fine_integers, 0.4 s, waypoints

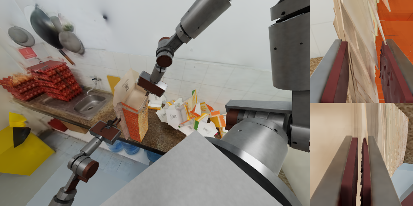R 494 -297 545, 48 1 -88, -73 -55 -40, 2. L 534 -81 400, 55 -82 -16, -83 -53 -15, 16. Base. Head -36 43. Camera 49 -36 951, 59 -43 -68, -58 -81 1
49408,-29687,54483,-24947,13379,-6307,188,53416,-8108,40050,17429,-11039,16119,1607,0,0,0,-6211,7500

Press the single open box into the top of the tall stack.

49370,-30056,53782,-25346,13698,-5850,20,53402,-8069,40069,17519,-11169,16029,1504,-3,-2,2,-6151,7495
